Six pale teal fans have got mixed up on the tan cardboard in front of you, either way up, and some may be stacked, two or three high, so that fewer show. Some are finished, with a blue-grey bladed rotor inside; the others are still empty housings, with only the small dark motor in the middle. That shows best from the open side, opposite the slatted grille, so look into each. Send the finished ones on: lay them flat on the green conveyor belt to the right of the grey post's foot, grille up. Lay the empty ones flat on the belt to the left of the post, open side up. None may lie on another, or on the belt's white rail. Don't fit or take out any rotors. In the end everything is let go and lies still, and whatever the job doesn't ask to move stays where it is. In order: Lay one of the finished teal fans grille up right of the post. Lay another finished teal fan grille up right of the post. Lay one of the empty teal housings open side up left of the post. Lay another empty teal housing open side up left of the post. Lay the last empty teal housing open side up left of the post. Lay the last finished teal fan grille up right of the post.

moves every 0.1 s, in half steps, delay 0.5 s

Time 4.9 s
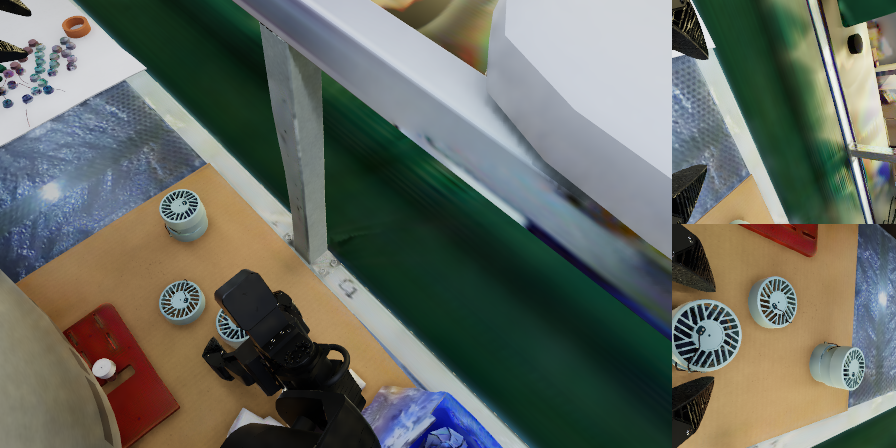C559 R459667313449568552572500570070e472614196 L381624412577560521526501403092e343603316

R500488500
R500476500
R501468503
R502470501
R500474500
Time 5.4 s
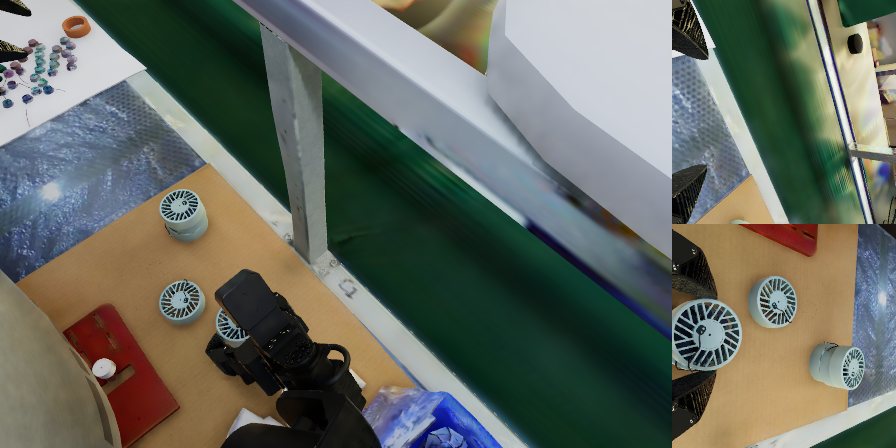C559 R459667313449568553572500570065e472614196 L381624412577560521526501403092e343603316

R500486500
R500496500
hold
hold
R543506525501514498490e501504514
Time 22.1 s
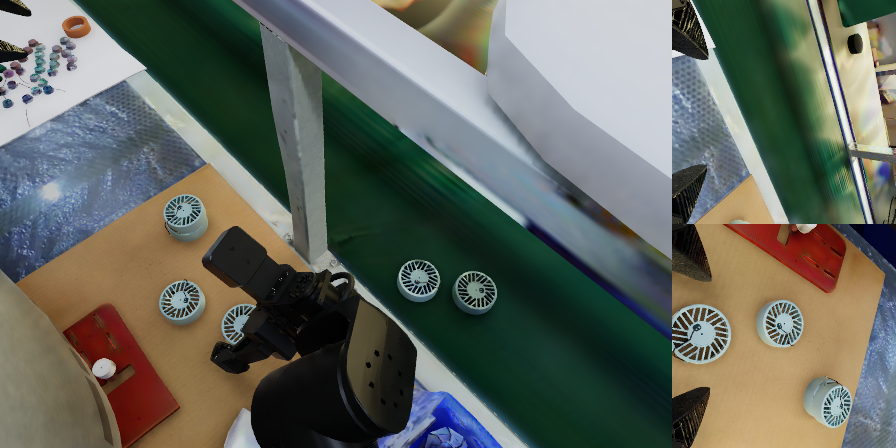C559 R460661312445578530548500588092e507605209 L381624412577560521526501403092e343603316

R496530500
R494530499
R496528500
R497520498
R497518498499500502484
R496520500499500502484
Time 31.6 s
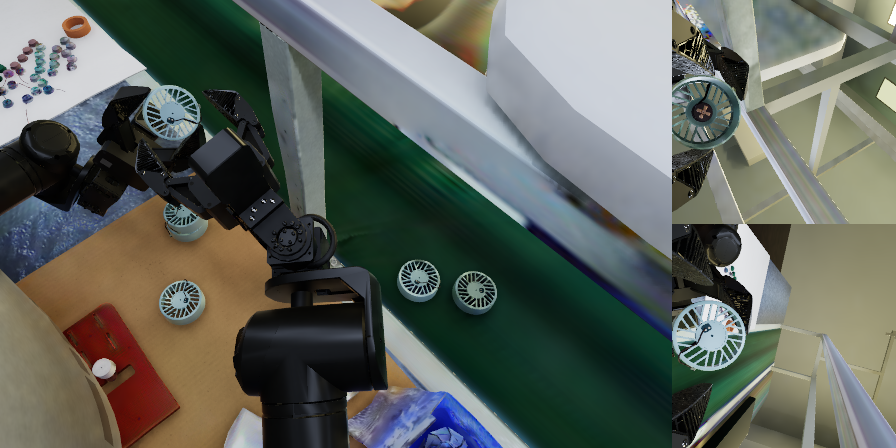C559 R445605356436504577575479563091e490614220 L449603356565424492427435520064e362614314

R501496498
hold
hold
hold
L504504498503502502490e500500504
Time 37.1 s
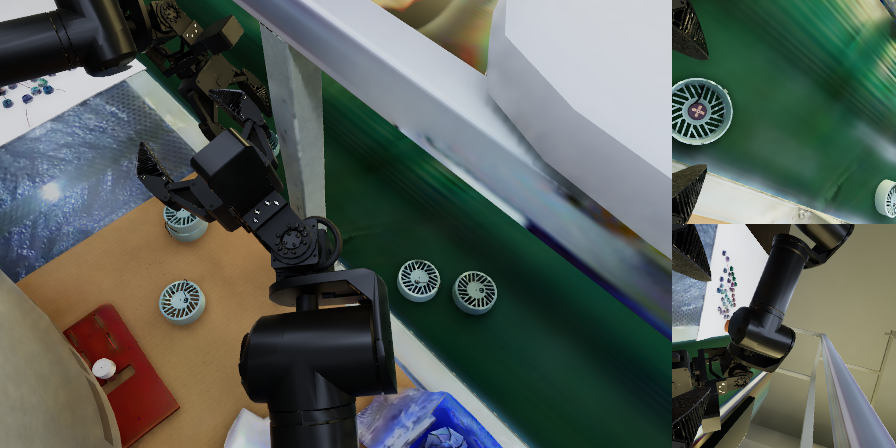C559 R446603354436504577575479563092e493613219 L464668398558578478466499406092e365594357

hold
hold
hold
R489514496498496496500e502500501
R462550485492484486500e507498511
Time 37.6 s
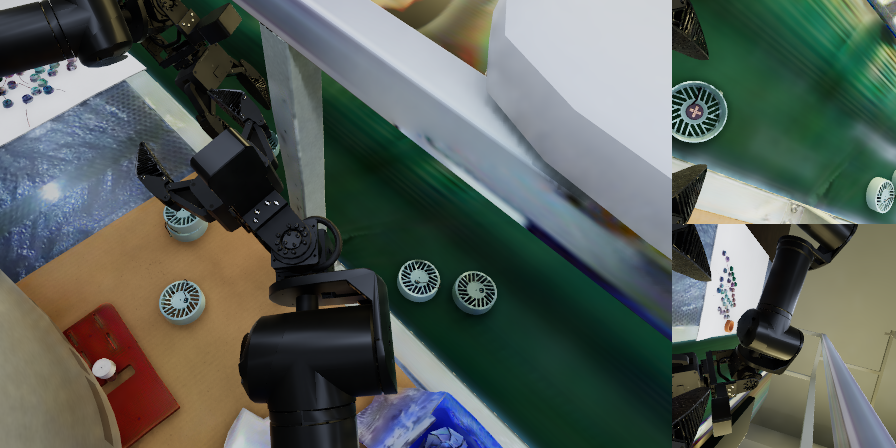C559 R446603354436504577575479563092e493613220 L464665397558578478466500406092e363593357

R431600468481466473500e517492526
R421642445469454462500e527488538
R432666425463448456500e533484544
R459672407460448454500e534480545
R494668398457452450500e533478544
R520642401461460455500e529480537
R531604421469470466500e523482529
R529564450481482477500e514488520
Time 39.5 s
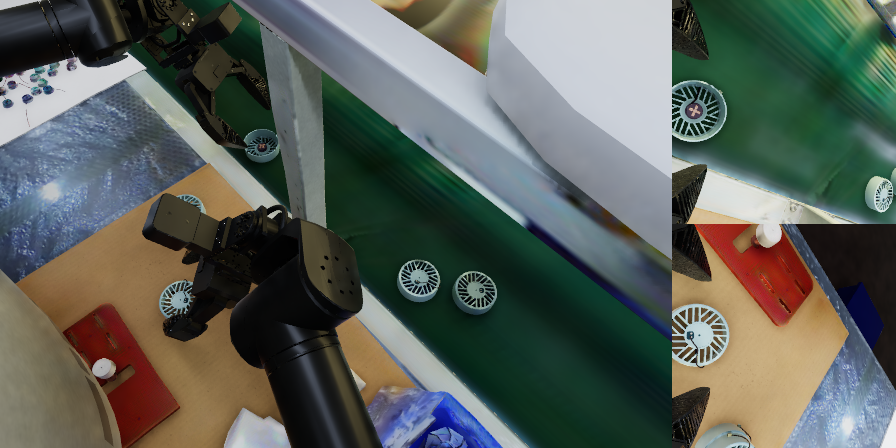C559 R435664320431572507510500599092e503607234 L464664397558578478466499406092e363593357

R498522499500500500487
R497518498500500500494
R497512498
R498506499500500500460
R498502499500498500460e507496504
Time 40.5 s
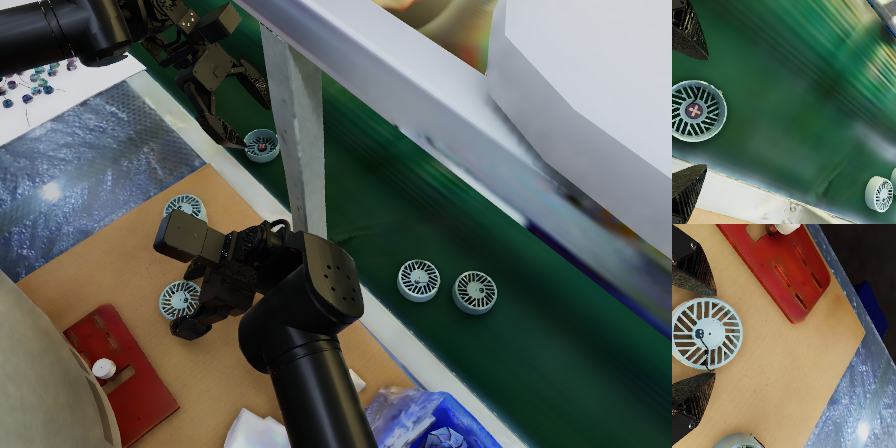C559 R435672321431572507510500599065e502608235 L464664397558578478466499406092e363593357

R500478500
R499468502
R501466503
R501472503
R501484503
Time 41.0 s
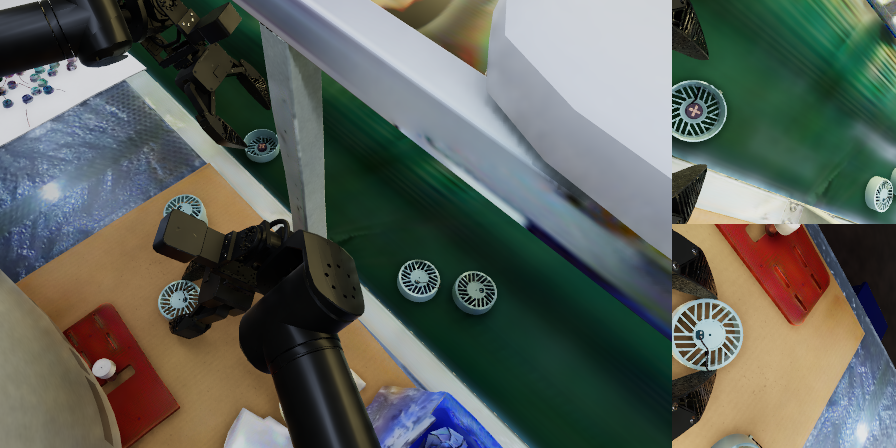C559 R435672320431572507510500600065e503607235 L464664397558578478466499406092e363593357

R502494501
hold
hold
hold
hold
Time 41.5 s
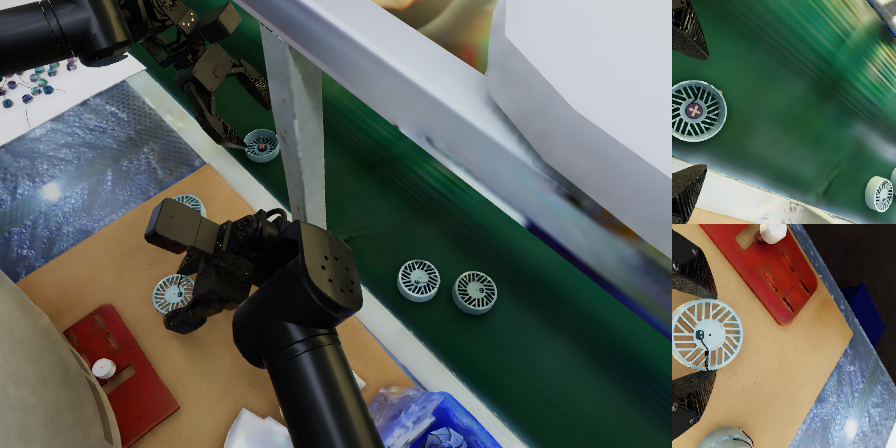C559 R435666321431572507510500600065e504606234 L464664397558578478466499406092e363593357

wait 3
R497492510505502503490e499502497
R492470534518504508490e494506494
R484438565533508514490e486510488
R484404588547512522490e479514484
R492372599559516527490e475518479
R510350596562522528490e474518473
R527334582564524529490e472518472
R545330562563524527490e472516472
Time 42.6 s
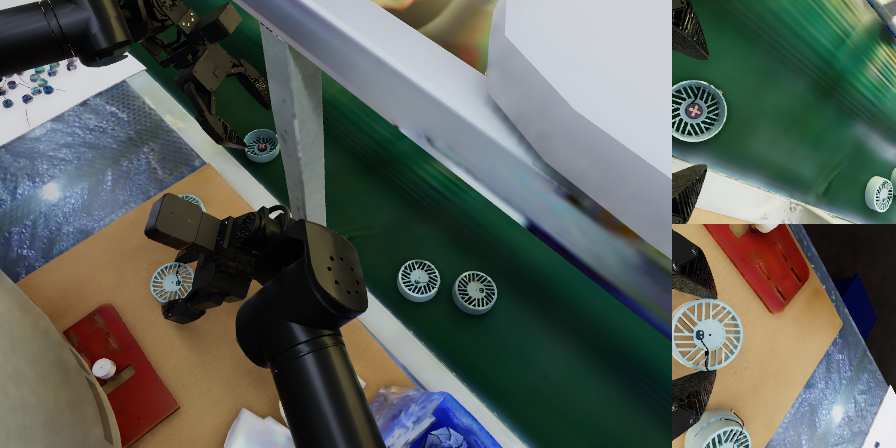C559 R434659328428566518513488598065e503607233 L464664397558578478466499406092e363593357

R558340540558524524490e472514472
R558362519550522522490e475512474
R550396505537518516490e480510479
R531440499522510510490e487506486
R511476497509504505490e494502494
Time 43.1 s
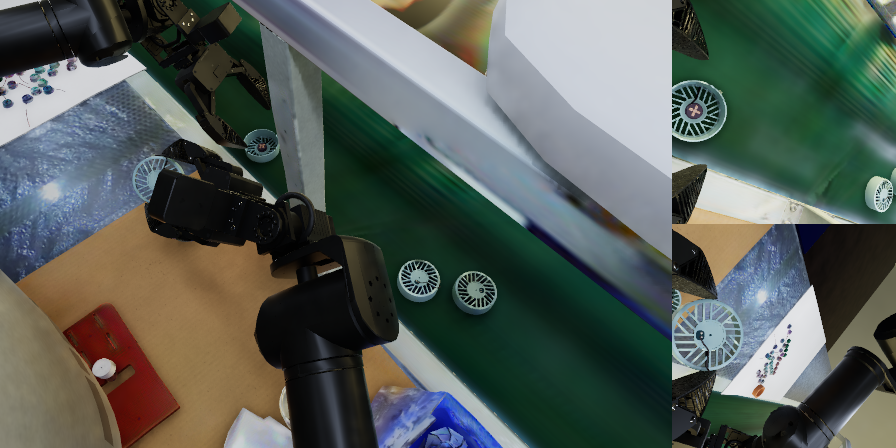C559 R437620350423525559537443573065e497611227 L464664397558578478466499406092e363593357

hold
hold
hold
hold
L500500493496498500500e501502498
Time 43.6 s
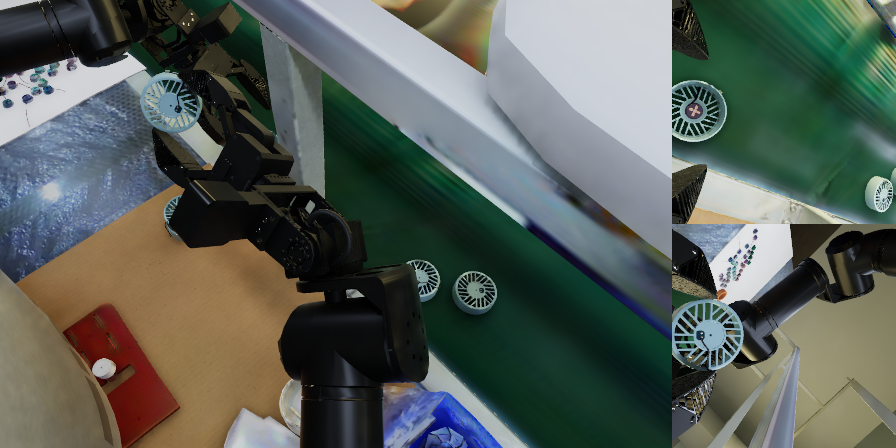C559 R448597353430497571553430549065e493613223 L464664397558578478466499406092e363593357

L502498469479494497500e503510490
L507494435456488496500e508522482
L510486406435482493500e511532472
L516464383418480486500e513540461
L518438372407480481500e511544453
L515404373397484475500e513546445
L509370392390486467500e515544442
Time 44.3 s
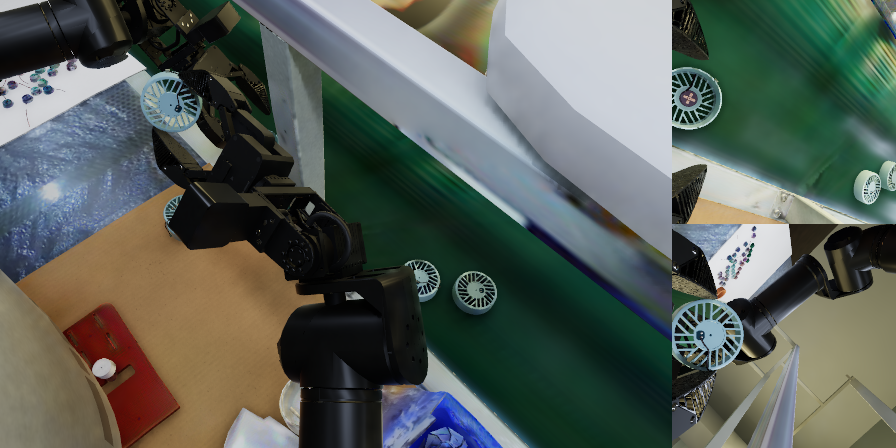C559 R447597353430497572553431549065e493613223 L465664390561573468470484406092e364595355

L495346424388488462500e512542438
L474338460396492457500e511538437
L456344493405492453500e510532439
L441366519416492454500e506526441
L434396531431494460500e506520448
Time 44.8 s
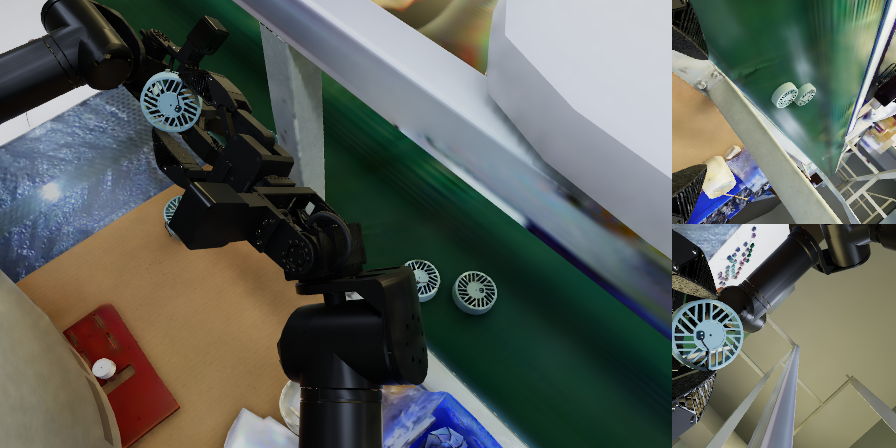C559 R447597352430497572553431549065e493613223 L469642357576513436470420448092e367605344

L442430534451494470500e504514461
L461462524471496481500e502508476
L485488510488498493500e501504489
L496498502
hold
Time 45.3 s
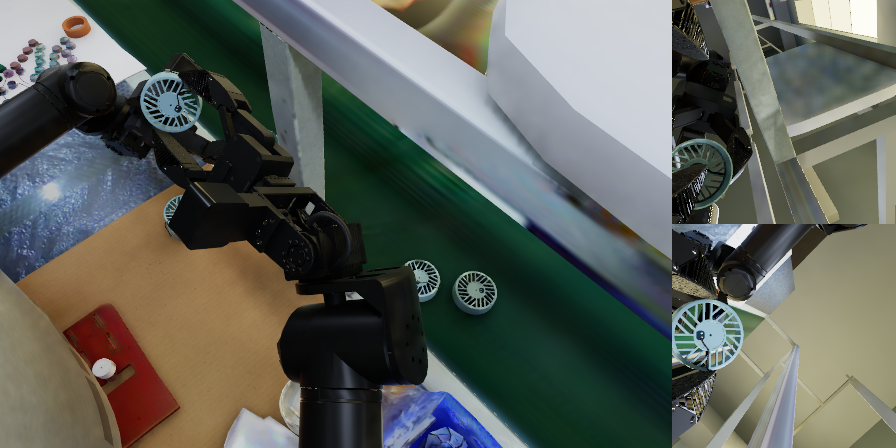C559 R447597352430497572553431549065e493613223 L457603355567436462437424517092e369612330

hold
hold
hold
L502496492
L502492485
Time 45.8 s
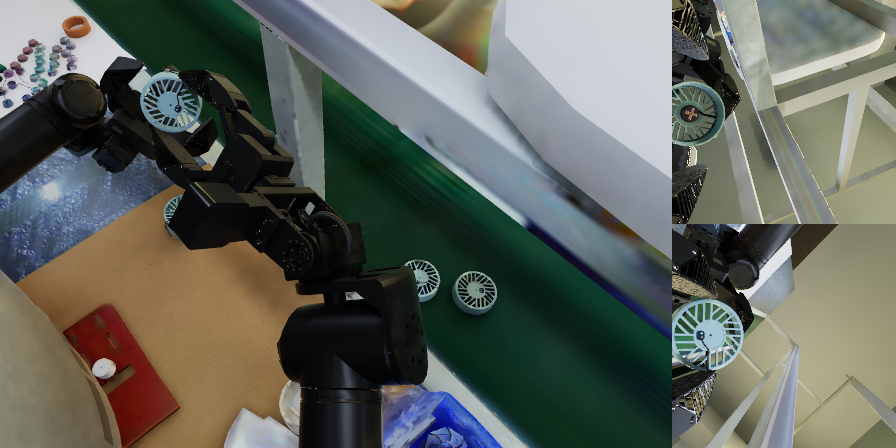C559 R447597352430497572553431549065e493613223 L452598358561426472430433525092e370614326

L498488483
L497488485e473494499
Re519492499 L499488486e468490504
Re521492500 L501498482
L502498485
L502496488502500501484
L501494489501500498484e476490509
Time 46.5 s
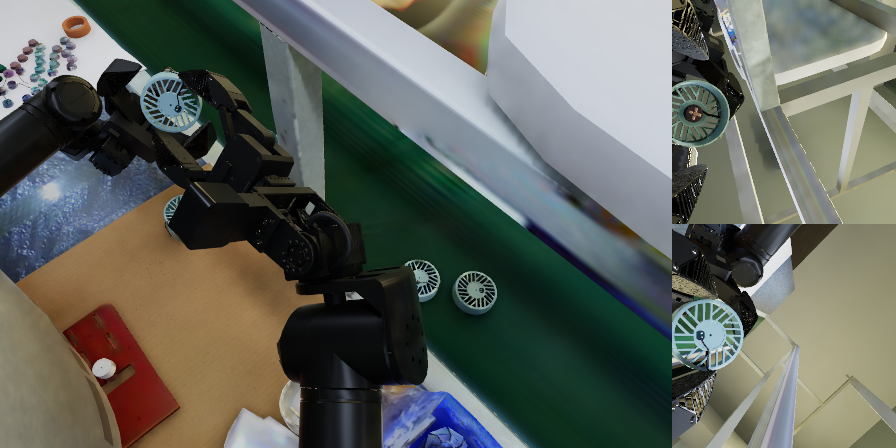C559 R447597352430497572553431549065e493613223 L451596355561425473429433524092e369614323

L500492491501500498487e471486514
L503504486500502504494
L503500486
Re516492500 L501496489
Re514494499 L501496494501502498460e489494507
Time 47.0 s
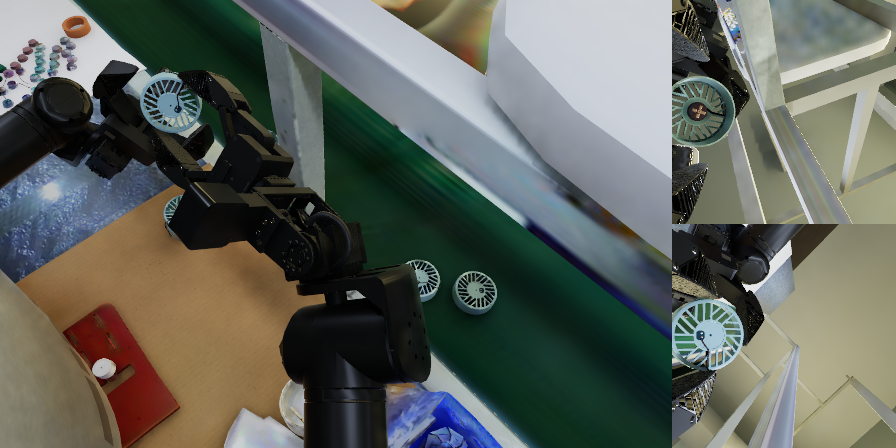C559 R447597352430497572553431549065e495612223 L452594353561425473429434524082e365613323

L499498497501502498460e490492510
L500502496500502500460
L499498497500500500460
L499498497500500500460
L499498497500500500460
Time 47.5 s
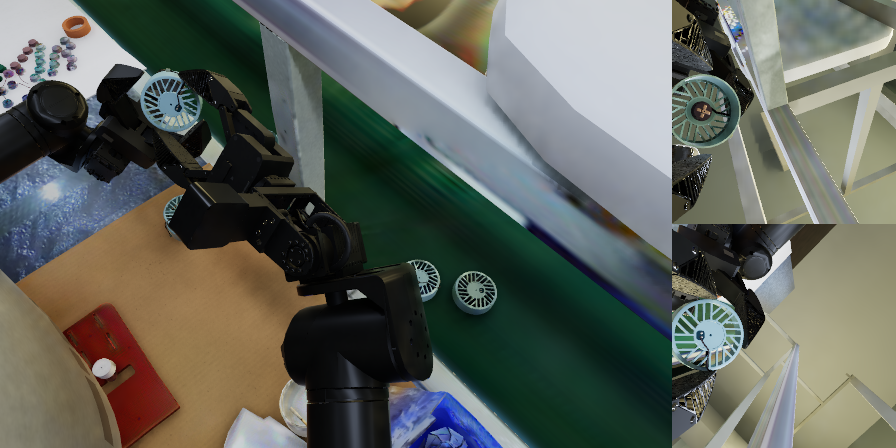C559 R448597353430497572553431549065e497612223 L452594351561426472430433524071e361612324

R502502501500500500514
R502502501500500500512
R502502501500500500510
R500496500501500498505
R498496499
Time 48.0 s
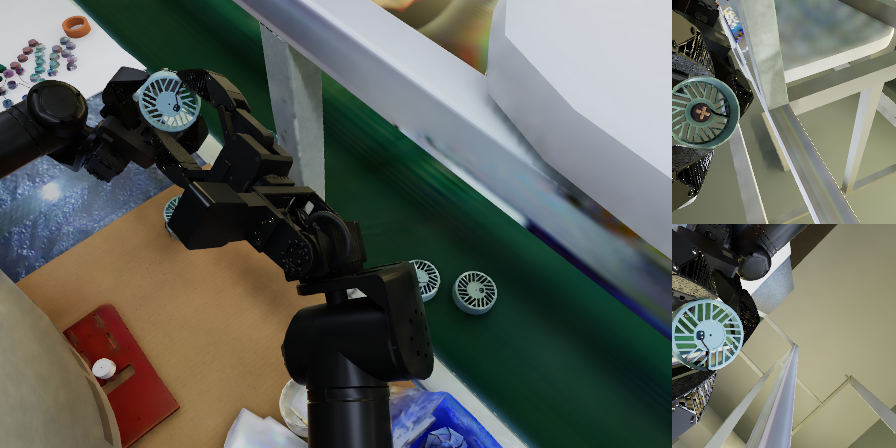C559 R447596352430497571553431549065e497611223 L452594351562427472430432524063e360611325

R498496499
hold
hold
R499498497500500500516 L500502504
R501496494500500500516 L500504507
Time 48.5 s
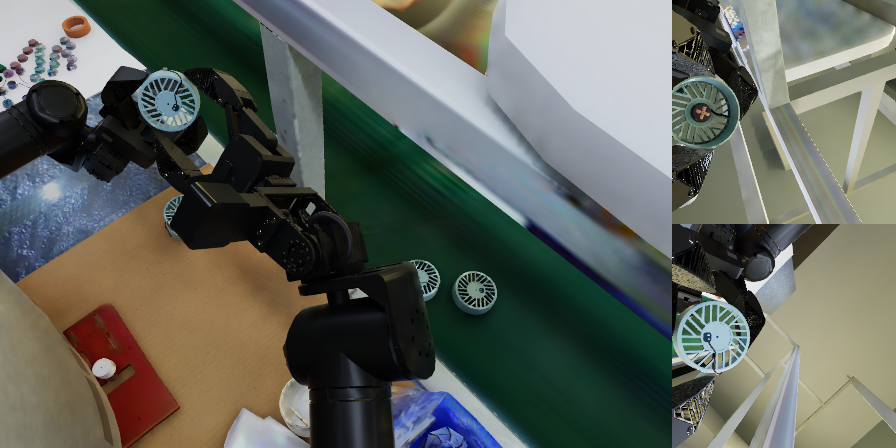C559 R448597353430498572553430549076e497611223 L452594350562426472430432524063e360611324

R502496492500500500513 L500506509
R502496492500500500506 L498506508e493490521
R502496492 L498506508e492490523
R502496492 L499506506
R504496493 L500506507
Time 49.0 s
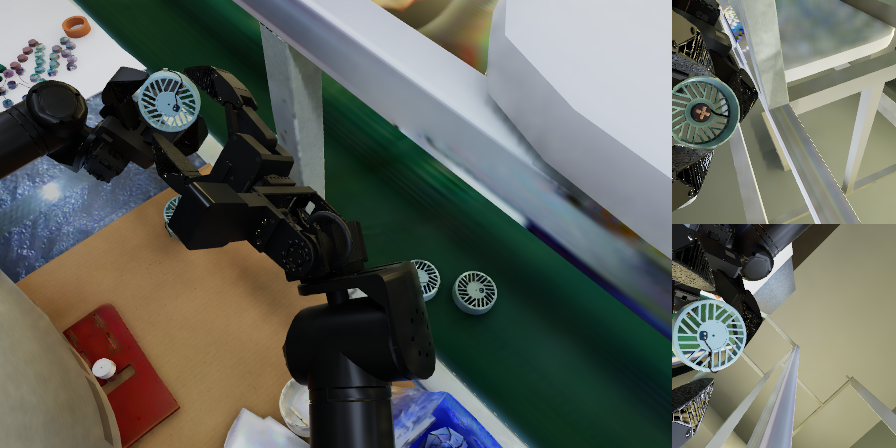C559 R447596352430497571552430549086e498611222 L452594351562426472430432524063e360611325

R503498495 L500504504
R502500497
hold
hold
hold
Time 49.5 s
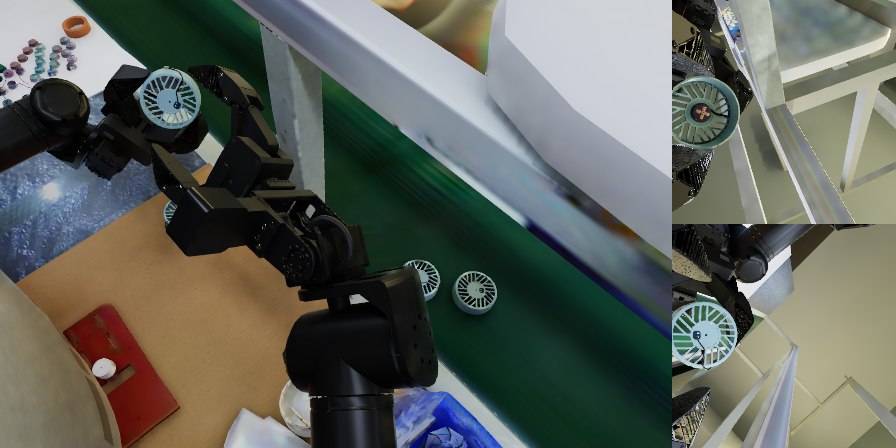C559 R448595350430497571552430549092e498611221 L452595353562426472430433524063e359610328

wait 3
L505504499502500501490e502500504
L517516491510500506490e505498507
L532536484520500514490e508498514
L545556477531500518490e510498519
L553572475540500523490e514496524
L559588478550500526490e516494528
L557602484557502526490e518492533
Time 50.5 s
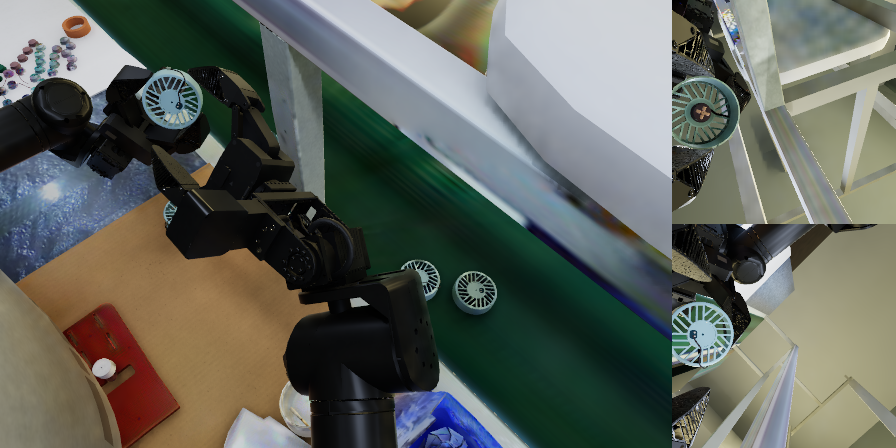C559 R448595350430497571552430549092e498611220 L453597352563428470432430522063e360610329

L552610493564502525490e520490534
L546616503569502524490e520490534
L539616520575504522490e519488536
L532612537576506520490e520486537
L525600553578508517490e520484537
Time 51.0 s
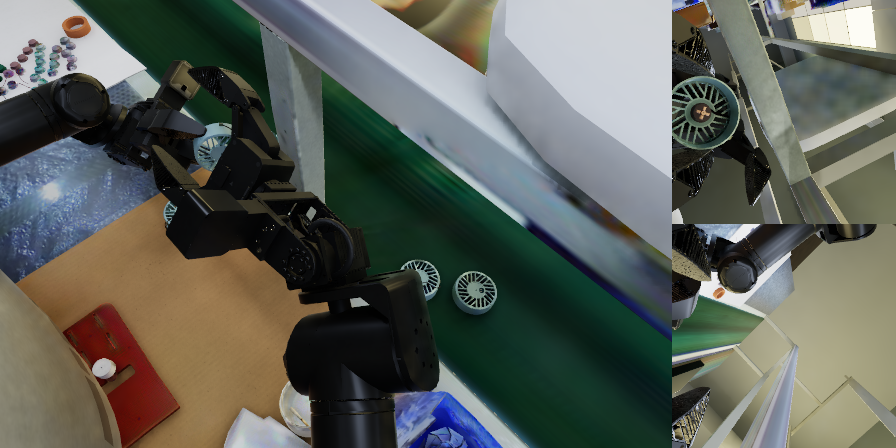C559 R448595350430497571552430549092e498611220 L466618347575460447448415490063e363608335

L519590564578510512490e517484535
L514574572576514509490e517482535
L511560573571514508490e514482531
L511544573566514505490e512484528
L509530565558516503490e511484525
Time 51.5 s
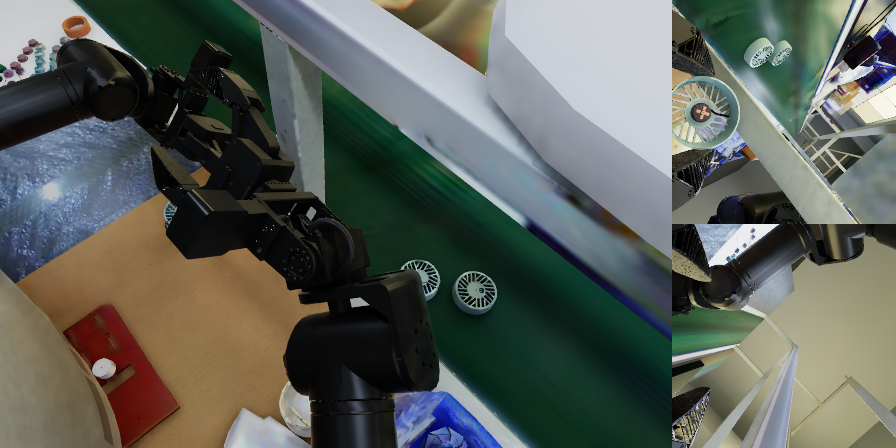C559 R448595350430497571552430549092e498611220 L475649354575518437463433436063e368605344

L507522560549516503490e510486522
L506514550539512504490e509488517
L505508535529508502490e505492512
L505502519516506500490e503496506
L503500506505504499490e502498504
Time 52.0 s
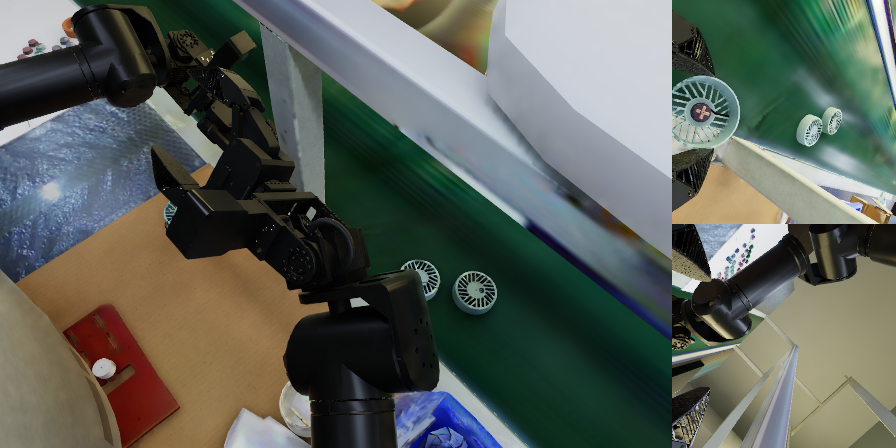C559 R448595350430497571552430549092e498611220 L478664373566559453455481413063e371601351

hold
hold
hold
hold
L500510500
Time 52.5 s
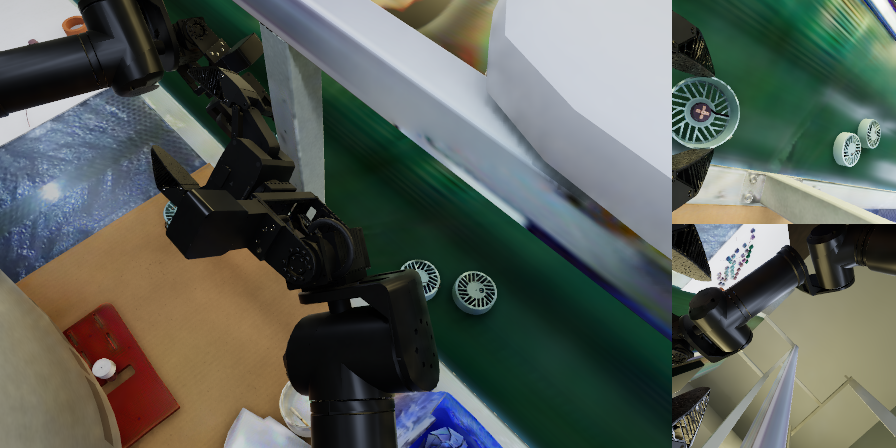C559 R448595350430497571552430549092e498611220 L479666381562570463449500414063e372599354

L500522500
L501532498
L503530499
L502526501
L502520501
L502510501502498501514
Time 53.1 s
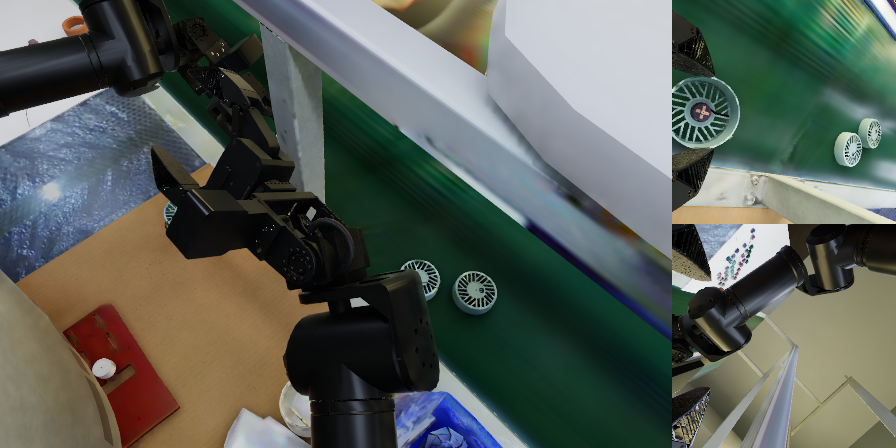C559 R448595350430497571552430549092e498611220 L479668381562569462448499414063e373599354

L503504499502498501513
L501500498500500500512
L500502500500500500506
hold
hold
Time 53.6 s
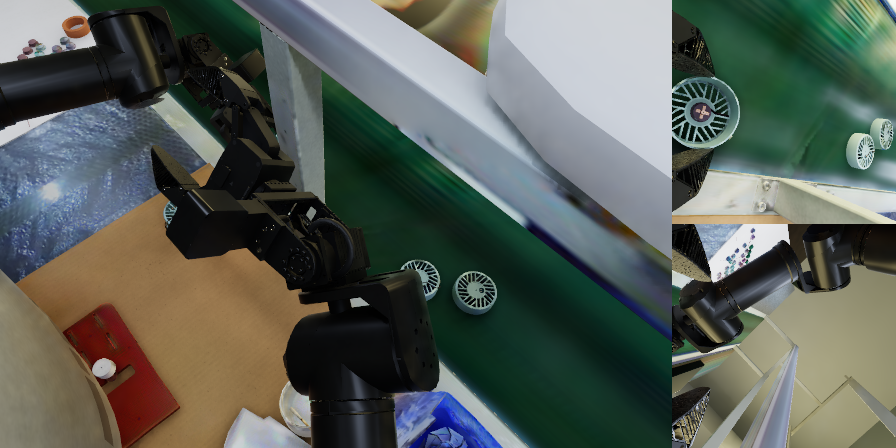C559 R448595350430497571552430549092e498611220 L479674381562570463449499414064e375601353

hold
hold
L500488500500500500516
L500476500500500500516
L499468502501500498513
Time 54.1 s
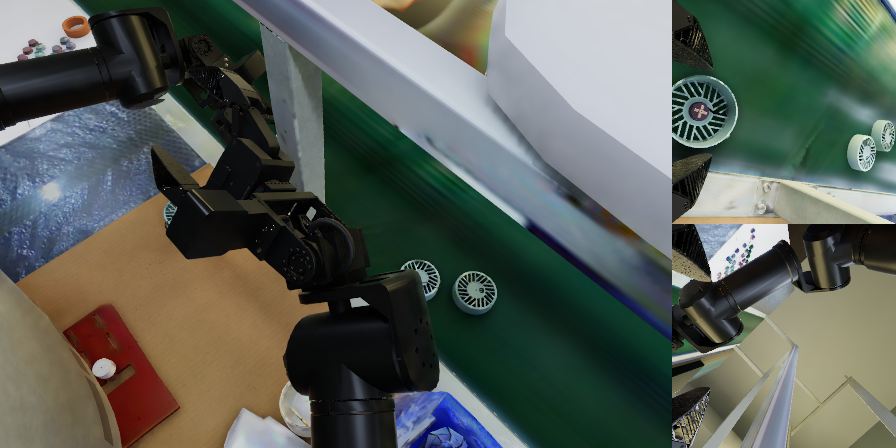C559 R448595350430497571552430549092e498611220 L479674381562570463449499414076e375601353

L499468502500500500506
L497468501
L500466500
L499470502
L500484500
L499494502
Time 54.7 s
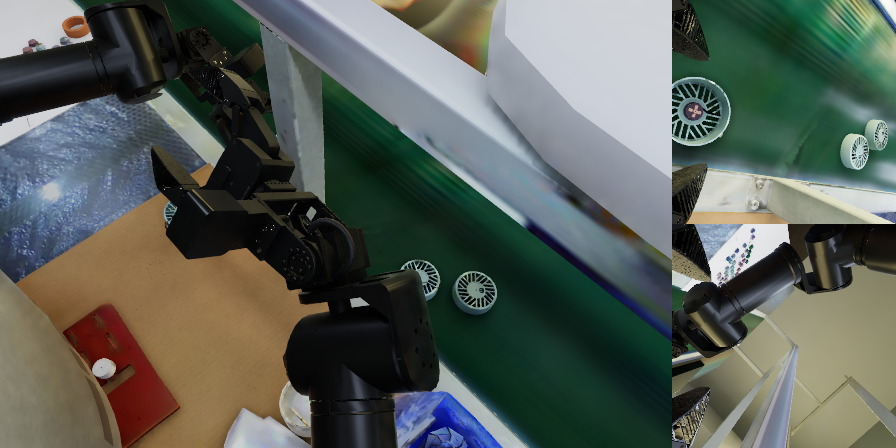C559 R448595350430497571552430549092e498611220 L479669381561570463449499414092e374600354

hold
hold
R495524509492502502500e492504502
R478586522472504505500e477510508
R452652528451502509500e457518515
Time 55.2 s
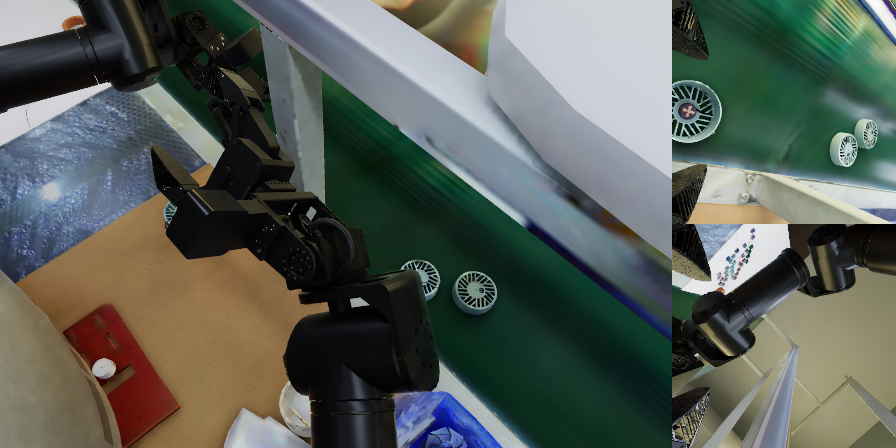C559 R448595350430497571552430549092e497611220 L479664381561570463449500414092e372598355

R428686517441500510500e446522518
R423670502447500509500e450518515
R440614491465498505500e465512510
R472546493485498503500e484504504
R493508500
hold
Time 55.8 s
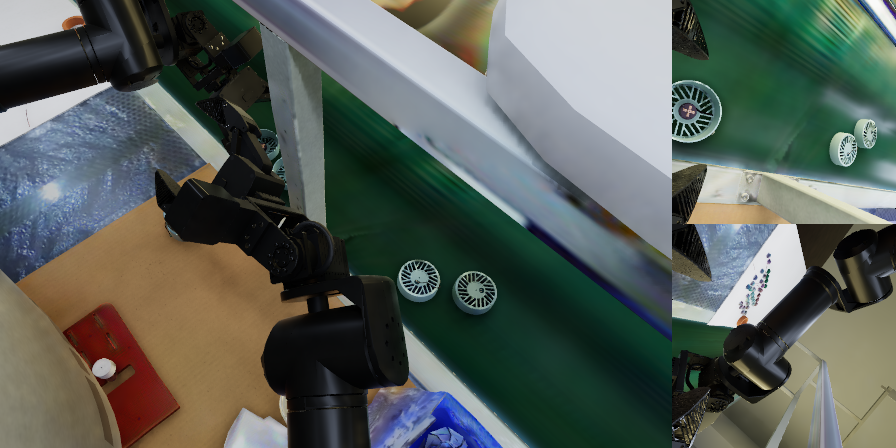C559 R441622355432516571557450565092e492613222 L479664381561570463449499414092e372598355

R497498501
hold
hold
hold
R499510506496500500500e500500509
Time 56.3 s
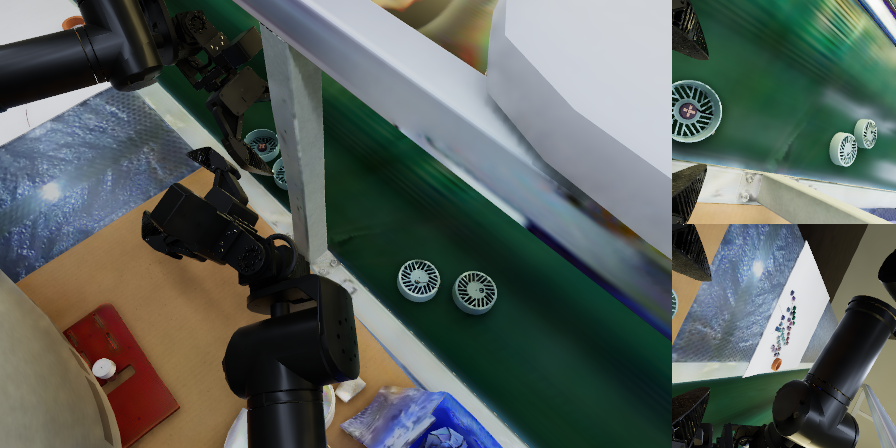C559 R434636353431526568558463573092e487615225 L479664381561570463449499414092e372598355

R499538518479500500500e501498531
R499570527462498502500e502494557
R494580527453496501500e502490573
R494578519452496500500e503486575
R491560511459498500500e502484565
R495536504473498499500e501488542
R496512502489498499500e501494519
R501502503
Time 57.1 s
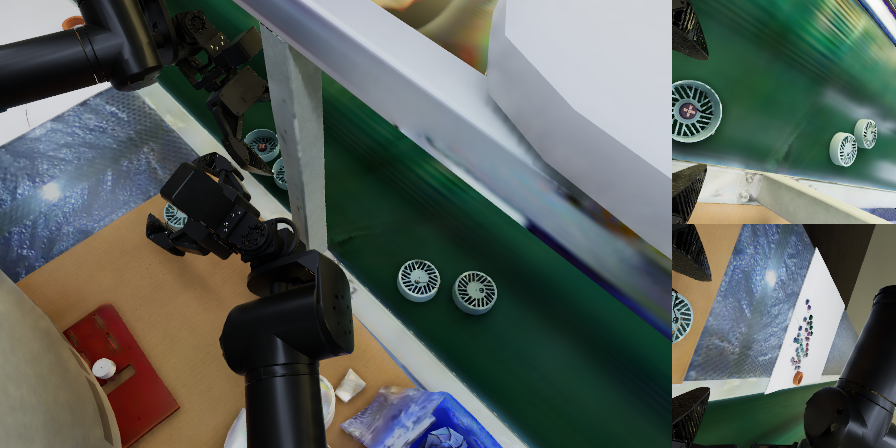C559 R433649357430541559557483580092e486614232 L479664381561570463449499414092e372598355

hold
hold
hold
hold
R502514501
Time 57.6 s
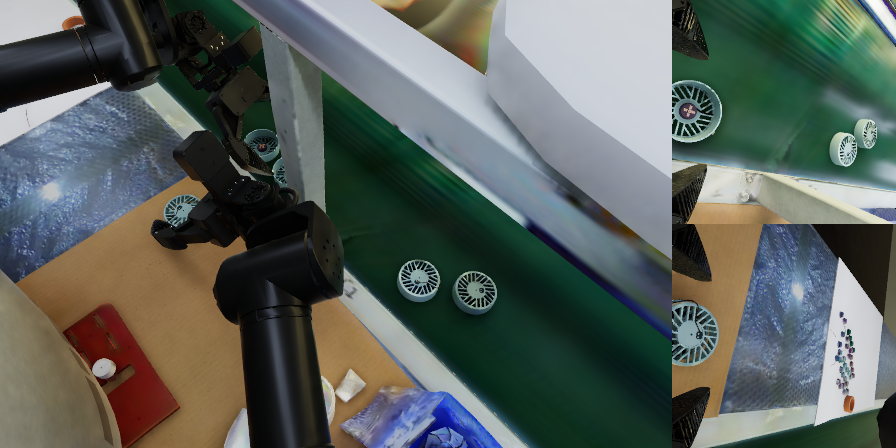C559 R431657358429552548556499583092e486612242 L479664381561570463449499414092e372598355

R501524503
R499528502
R496522502e517492510
R497520501500500500484e523490508
R503522499501498498484
R503522499500500500487
R501518498500500500494
R498508499e517492507
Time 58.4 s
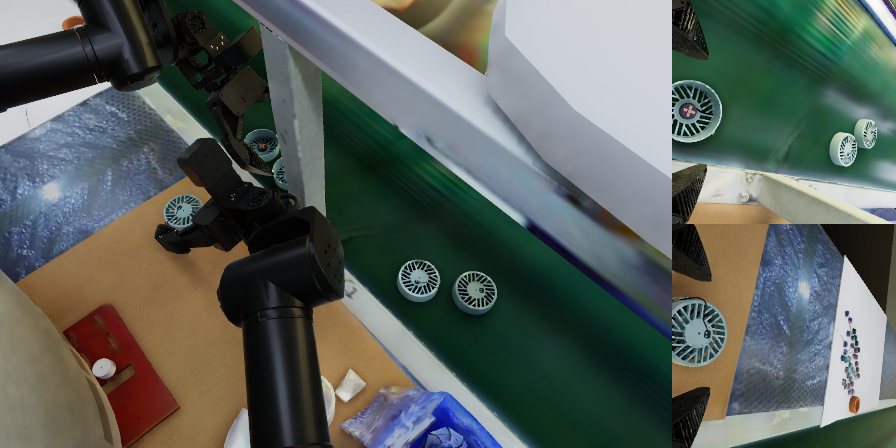C559 R431662359429551548556500583092e487612243 L479664381561570463449499414092e372598355

R498504499500500500460e518492505
R503502499501498498460
R500500500500500500460
R500500500500500500460
R500500500500500500460
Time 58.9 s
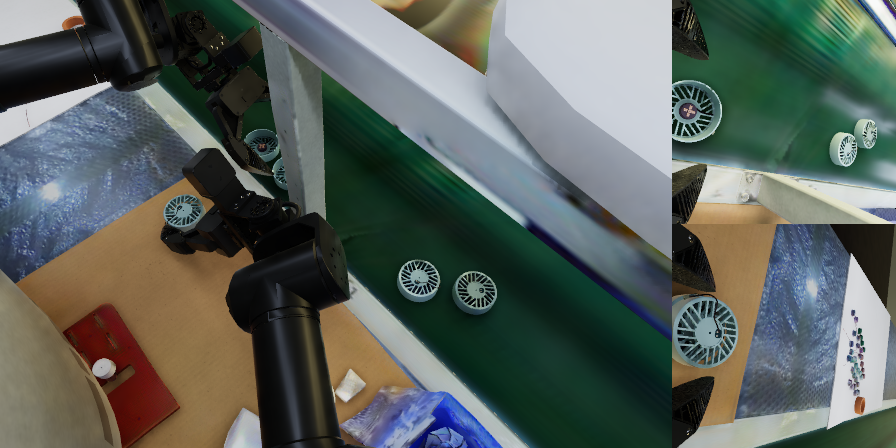C559 R431666359429551548556500583076e489611245 L479664381561570463449499414092e372598355

R500500500500500500460
R500488500
R500476500
R500468500
R502466501
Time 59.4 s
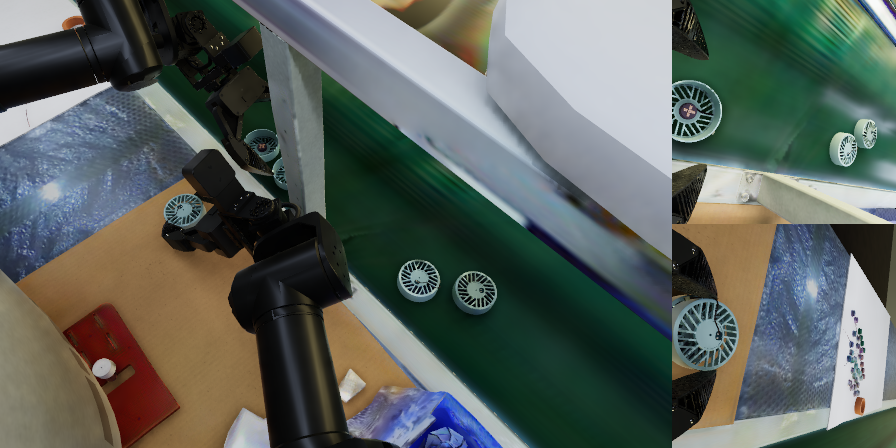C559 R431666359429551548556499583065e491610245 L479664381561570463449499414092e372598355

R502472501e526488503
R501484503e522488506
R503498499
hold
hold
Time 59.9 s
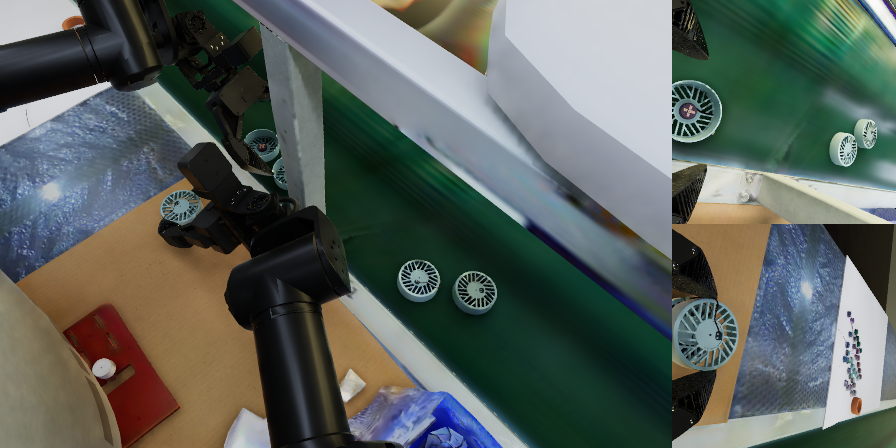C559 R431662358429552548556500583065e492609245 L479664381561570463449499414092e372598355

hold
hold
R495484504504500505490e498502496
R480442511517502514490e488512481
R468386516535506527490e474524457
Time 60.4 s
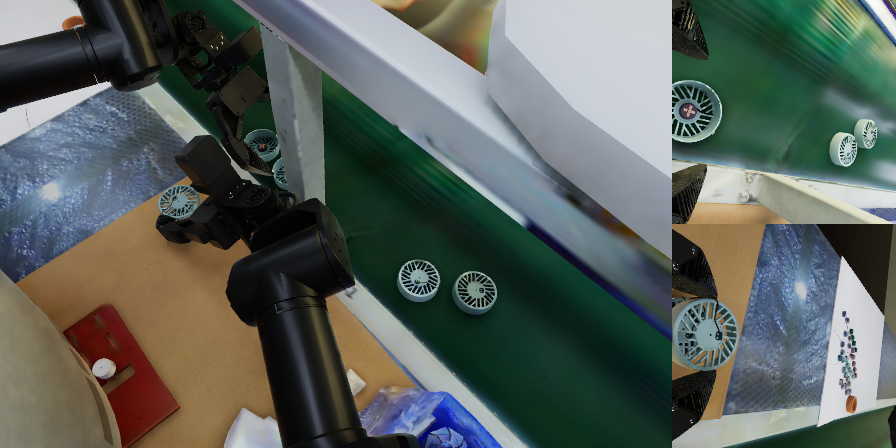C559 R431660359429551548556499583065e494609243 L479664381561570463449499414092e372598355

R475340511549510535490e461532439
R504314498557516537490e455532426
R534304480560522536490e452528419
R559316462556524532490e449522420
R568342449551524524490e452516427
R564382449539522516490e462510441
R541436464522514510490e476504461
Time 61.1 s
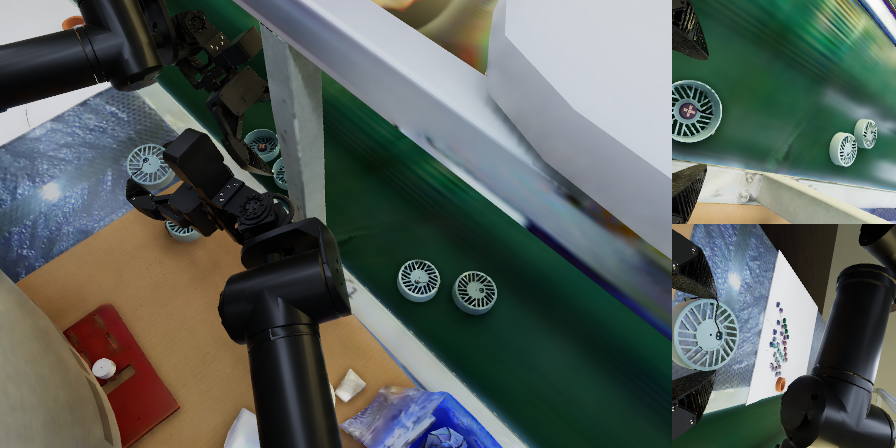C559 R427627361425514564562485577065e488613234 L479664381561570463449499414092e372598355

R518476485509506505490e488502484
R505496496
hold
hold
hold
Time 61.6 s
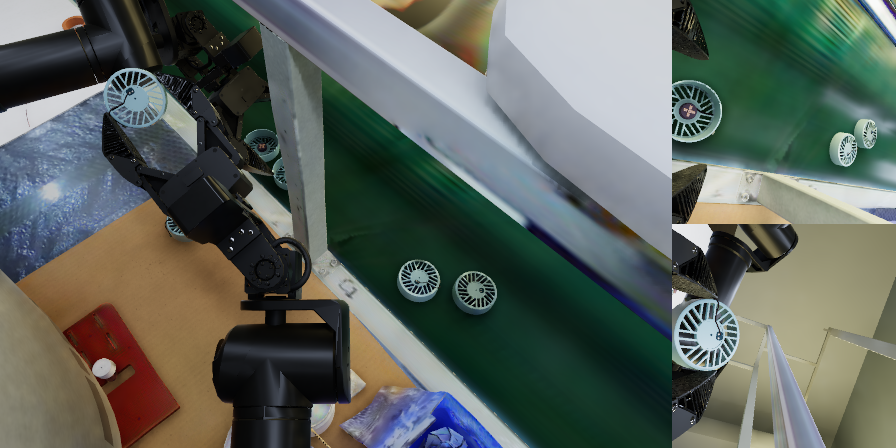C559 R440591351438473574578471555065e479617220 L479664381561570463449499414092e372598355

L499500495496498500500e499502497
L494498483484494500500e497504494
L487496463468490503500e495508488
L482490443454488504500e494512483
L478478425439486502500e491516476
L474464416428484501500e486518471
L471444410419484500500e484520468
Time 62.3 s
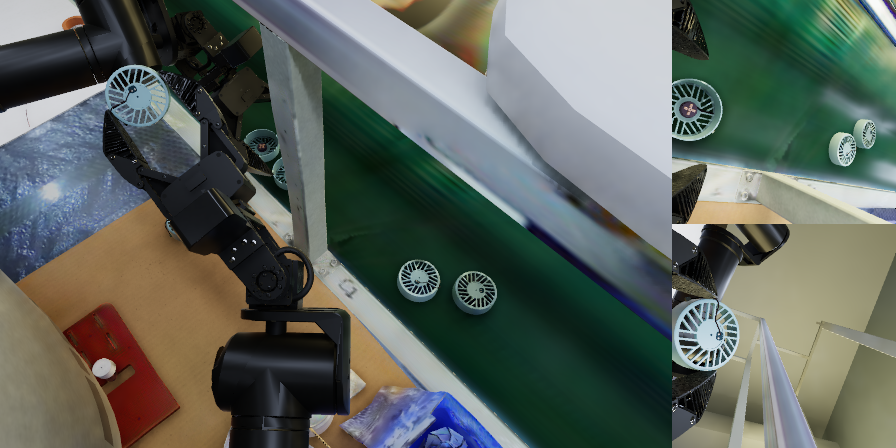C559 R441591351439472574579471554065e478617218 L478664380562568461451495413092e371599354

L470420411412488496500e483520465
L467396421406490490500e481518464
L460380440406492488500e481518461
L453368462408494484500e479516460
L446362485412494477500e477514459
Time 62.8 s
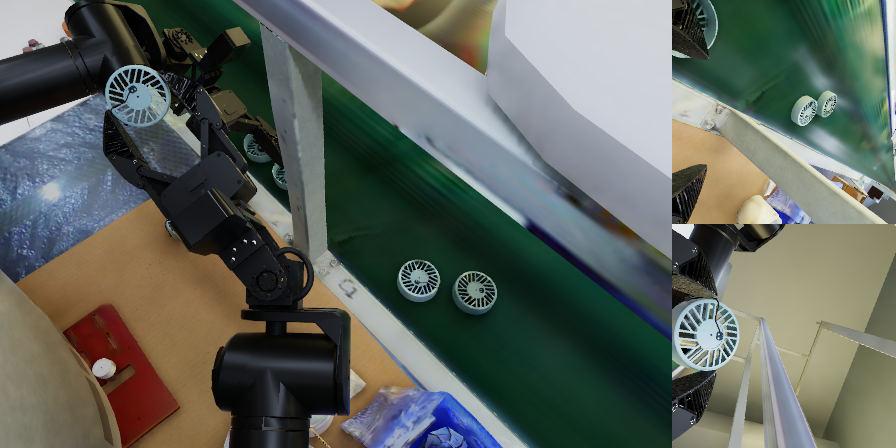C559 R441591350439472574579471554065e478617218 L472656360567538436462444426092e369602348

L439366506418496474500e478512462
L434380522427498474500e480510466
L433398533438498476500e483508469
L439420534450498478500e485506473
L451444530464500482500e490504481
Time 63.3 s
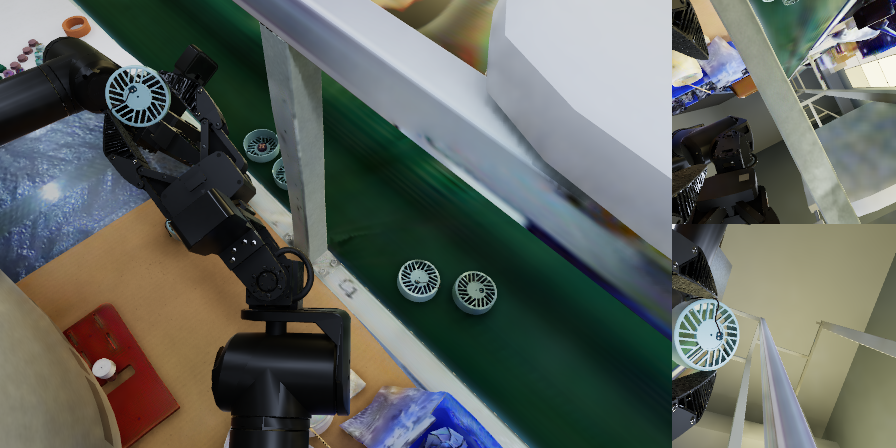C559 R441591350439472574579471554065e478617218 L461622346571469436453412491092e364606339

L469468517481500489500e495502488
L489488507493500496500e499502495
hold
hold
hold
